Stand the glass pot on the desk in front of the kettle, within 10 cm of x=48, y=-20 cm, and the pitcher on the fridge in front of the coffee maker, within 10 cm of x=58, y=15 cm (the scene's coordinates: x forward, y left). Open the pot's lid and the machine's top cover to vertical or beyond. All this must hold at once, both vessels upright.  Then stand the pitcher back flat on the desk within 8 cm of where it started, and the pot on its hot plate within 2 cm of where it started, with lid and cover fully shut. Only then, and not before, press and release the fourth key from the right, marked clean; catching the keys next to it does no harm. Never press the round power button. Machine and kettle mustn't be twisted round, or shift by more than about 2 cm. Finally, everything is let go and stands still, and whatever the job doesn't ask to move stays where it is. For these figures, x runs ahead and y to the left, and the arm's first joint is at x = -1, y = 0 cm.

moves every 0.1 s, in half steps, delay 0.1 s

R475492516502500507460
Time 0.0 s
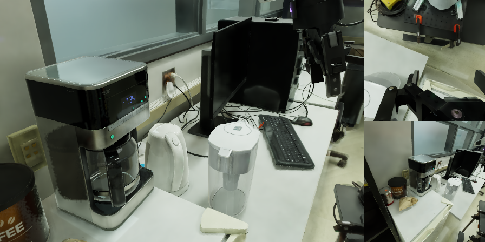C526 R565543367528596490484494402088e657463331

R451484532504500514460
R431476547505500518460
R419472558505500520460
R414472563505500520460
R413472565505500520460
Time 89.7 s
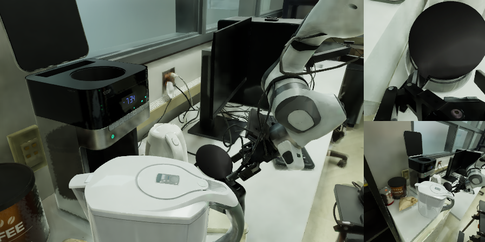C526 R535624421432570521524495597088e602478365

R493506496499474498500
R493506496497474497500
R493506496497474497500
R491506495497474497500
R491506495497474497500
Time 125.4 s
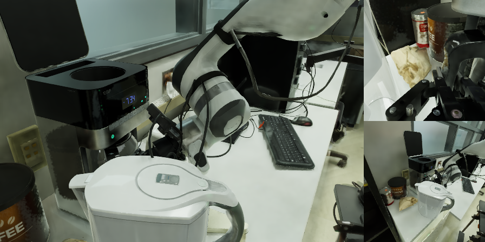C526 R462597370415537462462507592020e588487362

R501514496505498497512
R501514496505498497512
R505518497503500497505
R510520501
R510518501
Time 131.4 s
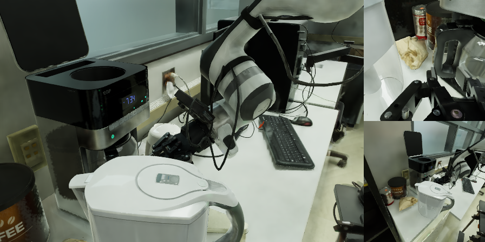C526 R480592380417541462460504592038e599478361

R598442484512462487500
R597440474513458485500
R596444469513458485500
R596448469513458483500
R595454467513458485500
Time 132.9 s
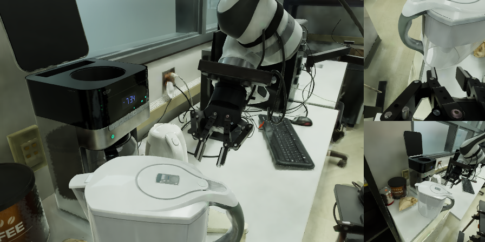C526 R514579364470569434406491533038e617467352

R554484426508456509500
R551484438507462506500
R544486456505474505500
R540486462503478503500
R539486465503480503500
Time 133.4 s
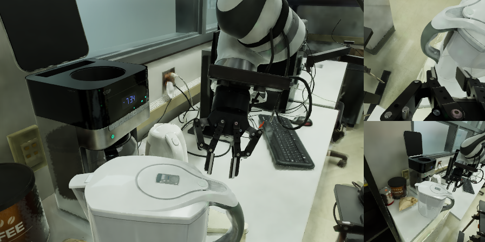C526 R519578354482572433402485510038e618466349

R537488467501480502500
R537488467501480502500
R537488467501482502500
R536488469501482502500
R536486469501482502500
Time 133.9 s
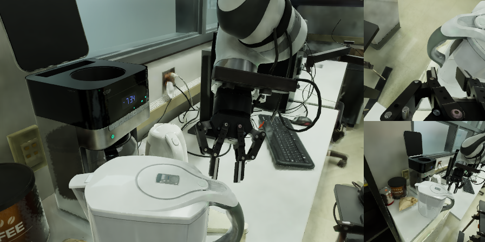C526 R521578350487573433401483501038e619466347

R532486474500486500500
R531486478500490500500
R530488483498492499500
R529488485498494499500
R529488487
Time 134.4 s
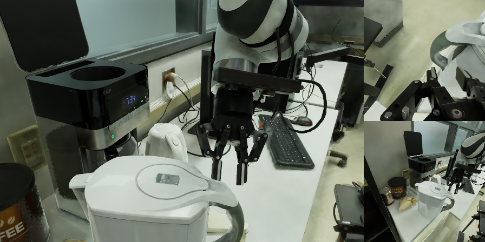C526 R522578348489574433402482496038e620465347

R527488487
R524488490
R516490494
R509494498
hold
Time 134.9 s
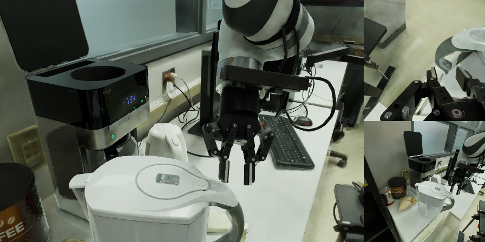C526 R525576347491573433402483494038e622465345

hold
R498504501
R498504501
R496504501
R496504501
R496504501
R496504501
R496504501
R496504501
R496502501
R496502501
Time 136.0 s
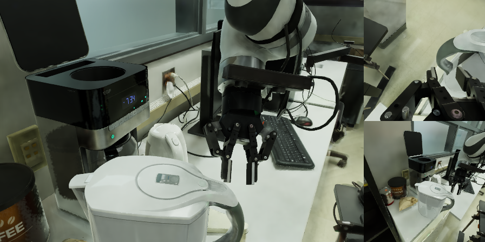C526 R526576347491573433402483494038e622464345

R496500501
R495500503
R495498503
R495498503
hold
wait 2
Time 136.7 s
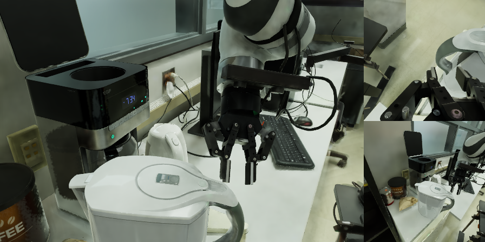C526 R525576347491573433402483494038e622465345

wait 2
R496522491
R491546481
R487564471500502500500
R483572464
R488556470
R492542471
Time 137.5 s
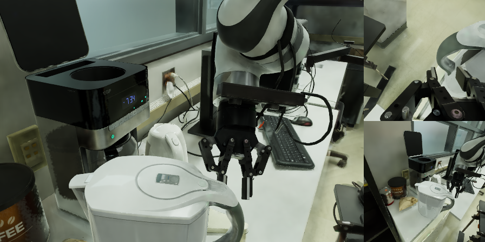C526 R523584344493573433402484493038e618466347

R496530472501506502500
R497524468501506504500
R502520465501506504500
R502516470
R504512472
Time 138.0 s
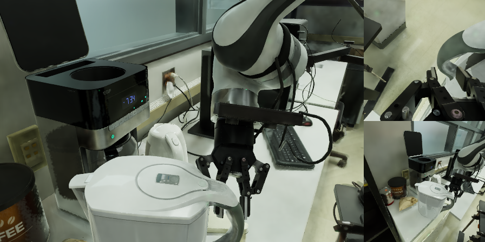C526 R522590339492573432402484494038e614467347

R505508476
R504506478
R504504478
R505504476
R505504476
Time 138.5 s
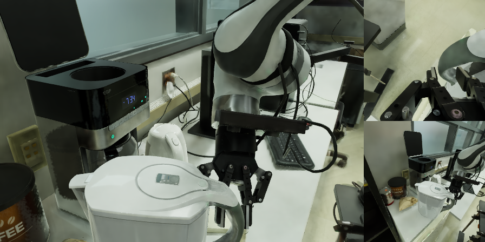C526 R522591336492573432402484494038e614467346

R505502481
R506500487
R505498491
R504498493
R504498495
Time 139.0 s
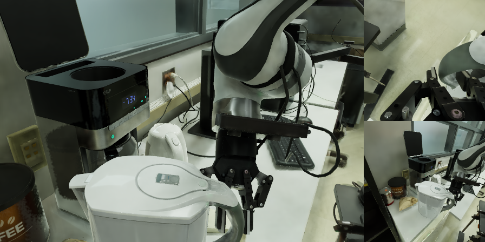C526 R522592334492573432402484494038e614467346

R505498495
R507494496
R507492498
R504494499
R501496502
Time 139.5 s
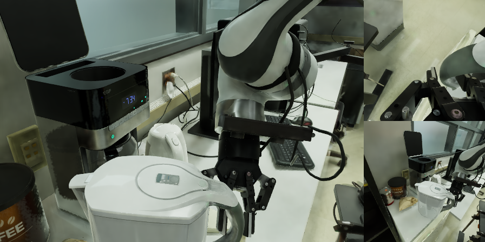C526 R523592333490573433402482496038e615466345

hold
hold
hold
hold
hold
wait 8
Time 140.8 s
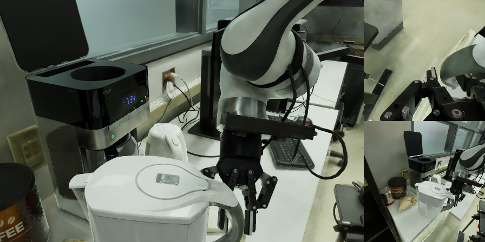C526 R523591333489574433402482496038e616466345

hold
hold
R496498501
hold
hold
hold
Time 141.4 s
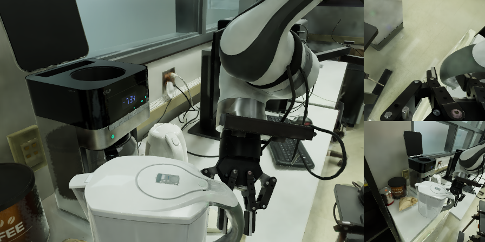C526 R523591333490573433402482496038e616466345

hold
hold
hold
R503500497501498498462
R503500497501498498462
R503500497501498498466
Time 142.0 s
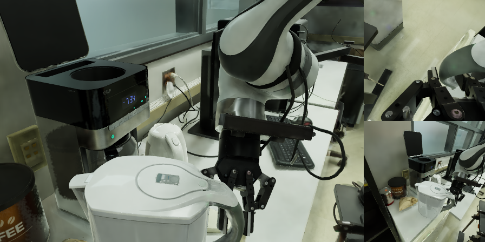C526 R523591333490573433402482496030e615466345

R502500499501500498475
R502498501500500500478
R502498501500500500478
R502498501500500500478
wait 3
R502482501
R503464503
R512450522500492500490
R522436540500484500490
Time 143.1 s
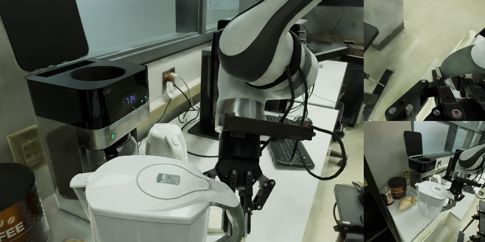C526 R523591333491574433402483495022e615466345

R522432546499482502490
R515432544499486504490
R505434533498490508490
R498438520497490510490
R498442514497490510490
